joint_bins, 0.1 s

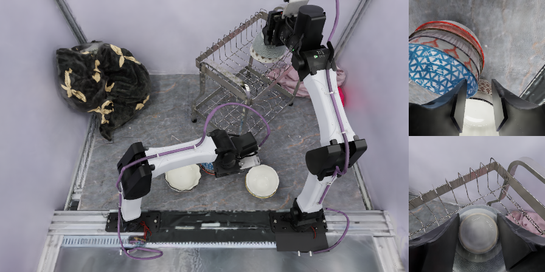R joints 11 106 125 -28 -3 0, 528 -193 440, 96 25 -14, 25 -97 -1, 50. L joints -67 109 93 -64 -8 13, 171 -17 111, 17 -11 -98, -97 -19 -15, 32. Camera -170 9 954, 50 3 -87, 1 -100 -3

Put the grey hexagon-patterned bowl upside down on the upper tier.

128 128 128 128 128 128 26 128 128 128 128 128 128 94
